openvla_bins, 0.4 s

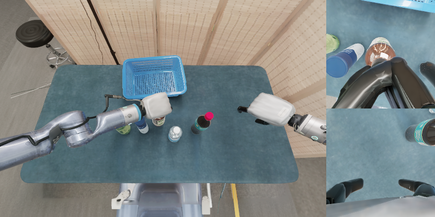R 332 30 519, 0 38 93, -83 -52 21, 56, tips -12 93 120, -25 140 134, -27 83 82, -42 84 70, -57 82 62. L -20 8 577, -3 33 94, 97 -24 11, 29, tips 15 98 114, 33 125 133, 32 80 80, 45 82 66, 61 82 59. Camera 740, 1 -38 -92

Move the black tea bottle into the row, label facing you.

128 128 128 128 128 128 164 128 128 128 128 128 128 128 128 128 128 128 128 128 128 128 131 141 124 126 114 101 0 128 128 128 128 128 128 128 128 128 128 128 128 128 128 128
